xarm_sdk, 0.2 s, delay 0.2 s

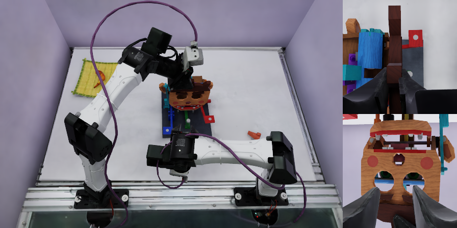R 193 -12 208, 70 -13 -71, 16 99 -3, 34. L 322 -28 294, 4 -85 -52, -100 -5 1, 12. Camera -164 54 954, 49 -2 -87, -2 -100 1
right.set_servo_cartesian([192.8, -11.6, 207.7, -177.8, 45.1, 172.6])
right.set_gripper_position(355)
left.set_servo_cartesian([322.1, -28.0, 293.9, 179.0, -58.8, -86.3])
left.set_gripper_position(124)

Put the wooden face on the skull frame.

right.set_servo_cartesian([192.8, -11.4, 207.7, -177.7, 45.1, 172.6])
right.set_gripper_position(359)
left.set_servo_cartesian([331.9, -29.6, 295.6, 180.7, -59.6, -89.0])
left.set_gripper_position(0)
